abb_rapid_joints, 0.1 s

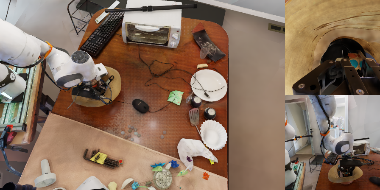R joints -45 27 31 -142 -42 161 -50, 445 -47 82, -1 2 -100, -96 29 1, 19. Camera 660 -554 1078, 4 43 -90, 100 -8 0
MoveAbsJ [-44.6,27.3,30.7,-141.7,-41.6,161.1,-50.1], vmax, fine, tool0;
g_MoveTo 19.4;

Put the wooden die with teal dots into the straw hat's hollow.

MoveAbsJ [-41.1,28.7,27.3,-140.8,-44.5,162.5,-45.8], vmax, fine, tool0;
g_MoveTo 0.0;
